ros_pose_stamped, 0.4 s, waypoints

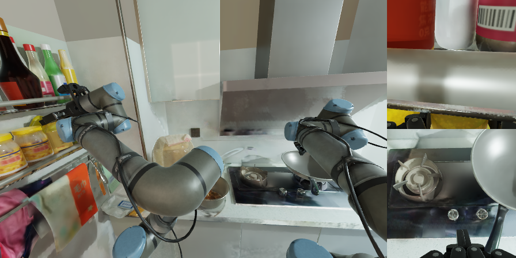R 399 -480 379, 50 0 -87, 0 -100 0, 1. L 163 655 648, -13 94 -31, 99 14 0, 62. Camera -337 1 757, 95 12 -30, 11 -99 -6
right_pose: {position: {x: 0.3988, y: -0.4804, z: 0.3793}, orientation: {x: -0.967, y: 0.000, z: -0.257, w: 0.001}}
right_gripper: {position: 0.0006}
left_pose: {position: {x: 0.1629, y: 0.6555, z: 0.6478}, orientation: {x: -0.532, y: -0.609, z: -0.386, w: 0.444}}
left_gripper: {position: 0.0616}

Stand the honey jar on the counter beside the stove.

right_pose: {position: {x: 0.3987, y: -0.4805, z: 0.3794}, orientation: {x: -0.967, y: 0.000, z: -0.256, w: 0.001}}
right_gripper: {position: 0.0005}
left_pose: {position: {x: 0.1643, y: 0.6436, z: 0.6577}, orientation: {x: -0.508, y: -0.588, z: -0.417, w: 0.471}}
left_gripper: {position: 0.0221}
